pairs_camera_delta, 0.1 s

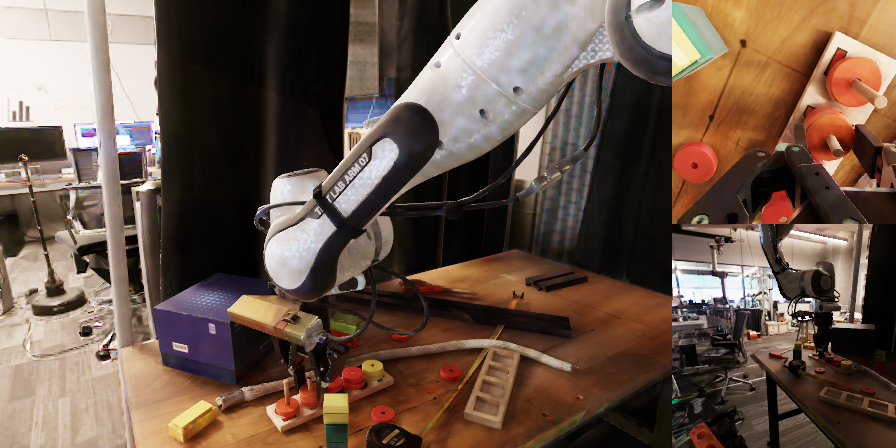R -40 259 697, 3 97 26, -82 -12 55, 35. Camera 461, -3 -97 -25

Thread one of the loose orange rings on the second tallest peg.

position x=+2 y=+1 z=-4 rotation rx=-0.5 ry=-0.3 rz=+0.3 grip=-35
